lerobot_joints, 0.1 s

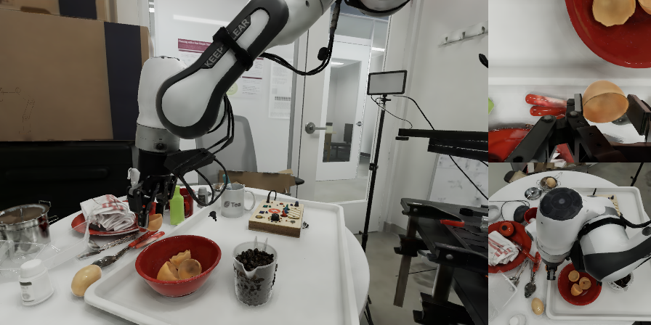R joints 0 57 9 -83 -16 147 15, 740 109 102, 14 2 -99, -6 100 1, 44. Camera 350 484 336, 39 -90 -19, -91 -41 2
{"j1.pos": 0.2, "j2.pos": 56.8, "j3.pos": 9.4, "j4.pos": -82.8, "j5.pos": -16.0, "j6.pos": 147.1, "j7.pos": 14.6, "grip.pos": 53}

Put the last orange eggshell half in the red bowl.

{"j1.pos": 2.6, "j2.pos": 49.8, "j3.pos": 9.9, "j4.pos": -93.1, "j5.pos": -15.3, "j6.pos": 143.8, "j7.pos": 18.1, "grip.pos": 5}
